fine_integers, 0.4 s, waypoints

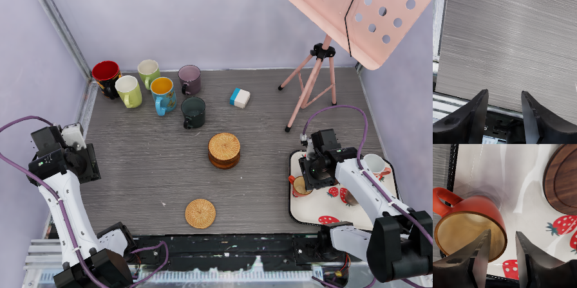R 189 -277 50, 26 4 -96, 18 -98 0, 29. L 179 391 176, 48 13 -87, 27 -96 0, 38. Camera -172 10 951, 50 2 -86, -1 -100 -2
18866,-27749,5045,-30811,-2776,-4182,2869,17908,39081,17567,-29455,-4115,-7833,3823

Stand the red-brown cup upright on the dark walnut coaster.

19509,-27501,4945,-30703,-2890,-4442,2775,17929,39086,17594,-29457,-4104,-7852,3796
